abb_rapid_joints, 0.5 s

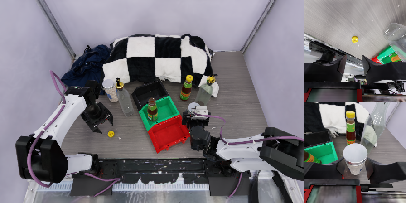R joints 61 72 8 52 65 7, 247 -166 114, 99 -7 -10, -6 -100 7, 59. L joints -7 76 55 -69 -1 -50, 177 255 108, 0 0 -100, 67 -74 0, 57. Camera -114 15 854, 49 2 -87, -1 -100 -3
T_ROB_R: MoveAbsJ [61.2,72.0,8.0,51.6,65.2,7.2], vmax, fine, tool0;
T_ROB_R: g_MoveTo 59.4;
T_ROB_L: MoveAbsJ [-7.5,75.6,55.0,-69.1,-0.6,-49.8], vmax, fine, tool0;
T_ROB_L: g_MoveTo 56.5;

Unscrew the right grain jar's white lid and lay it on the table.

T_ROB_R: MoveAbsJ [60.5,50.9,27.2,13.9,63.4,5.6], vmax, fine, tool0;
T_ROB_R: g_MoveTo 43.3;
T_ROB_L: g_MoveTo 57.2;
